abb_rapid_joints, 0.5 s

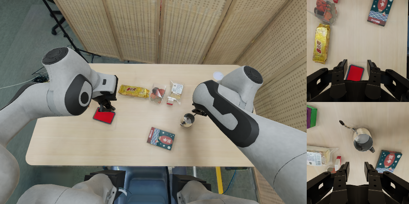R joints 6 -15 -8 -150 19 135 36, 417 -218 209, 2 26 -97, -100 10 0, 30. L joints -6 -27 0 -151 -13 124 45, 384 177 276, 1 -19 -98, -100 -3 0, 39. Camera 153 -19 887, 38 2 -93, 7 -100 1
T_ROB_R: MoveAbsJ [5.9,-15.0,-7.6,-150.3,18.6,134.9,36.0], vmax, fine, tool0;
T_ROB_R: g_MoveTo 29.8;
T_ROB_L: MoveAbsJ [-5.8,-27.1,0.3,-150.5,-13.0,124.1,45.1], vmax, fine, tool0;
T_ROB_L: g_MoveTo 39.5;

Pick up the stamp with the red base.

T_ROB_R: MoveAbsJ [9.4,1.1,-10.2,-142.6,39.7,140.4,21.2], vmax, fine, tool0;
T_ROB_R: g_MoveTo 30.0;
T_ROB_L: MoveAbsJ [-10.3,-18.3,1.2,-148.1,-23.2,131.2,48.9], vmax, fine, tool0;
T_ROB_L: g_MoveTo 39.6;
